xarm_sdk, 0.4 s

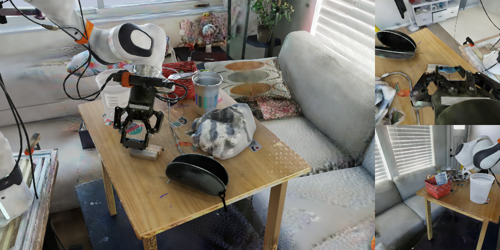R 397 -36 33, -26 -69 -68, -94 35 0, 65. Camera 417 -823 647, 13 80 -58, 99 -16 0
arm.set_servo_cartesian([396.6, -36.1, 32.9, -179.9, -47.1, -110.7])
arm.set_gripper_position(626)

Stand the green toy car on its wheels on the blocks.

arm.set_servo_cartesian([401.2, -37.5, 48.7, -179.5, -34.7, -111.2])
arm.set_gripper_position(386)
